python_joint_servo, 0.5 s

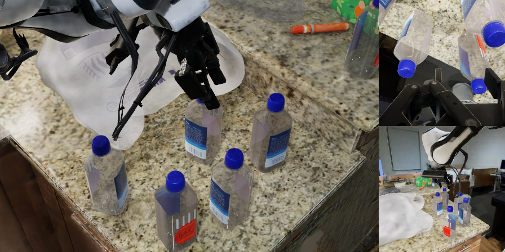R joints -13 -12 28 -133 -27 124 93, 499 47 223, 16 -43 -89, 90 44 -5, 56. Camera -20 -320 845, 52 42 -75, 63 -77 0
arm.servo_j([-0.228, -0.205, 0.495, -2.325, -0.463, 2.165, 1.631])
arm.gripper.move(0.056)

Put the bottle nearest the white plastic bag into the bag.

arm.servo_j([-0.199, 0.064, 0.625, -2.036, -0.612, 1.847, 2.107])
